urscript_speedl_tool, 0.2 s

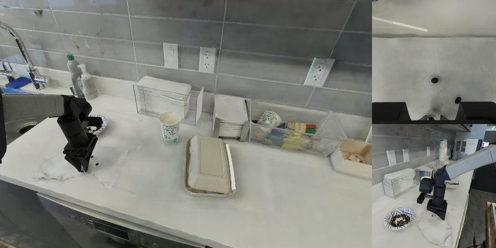R -353 549 439, 1 100 5, 100 0 -6, 20. Camera 564, 1 62 79, 100 -2 0

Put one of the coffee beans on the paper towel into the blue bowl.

speedl(in_tool([0.000, 0.000, 0.000, 0.00, 0.00, 0.00]), a=5)
rq_move(205)
